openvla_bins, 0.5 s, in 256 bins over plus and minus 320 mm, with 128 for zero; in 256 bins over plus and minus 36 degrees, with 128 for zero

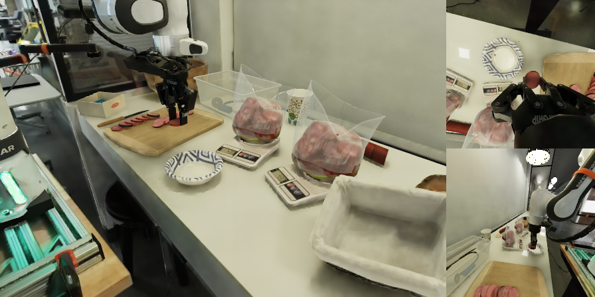R -123 -81 786, 1 89 45, -75 -29 59, 41. Camera 416, -3 -88 -47

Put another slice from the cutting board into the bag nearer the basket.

163 130 86 144 118 143 3
